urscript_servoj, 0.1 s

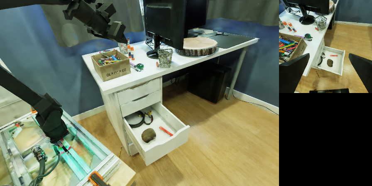R joints -3 71 73 -46 -1 2, 348 -15 292, 73 -2 -68, -6 -100 -3, 86. Camera -40 -489 436, 59 58 -57, 66 -75 -8
servoj([-0.0508, 1.2317, 1.2723, -0.7967, -0.0144, 0.0325])
rq_move(0)

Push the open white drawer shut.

servoj([-0.1635, 1.2800, 1.2623, -0.8177, -0.0396, 0.0978])
rq_move(36)
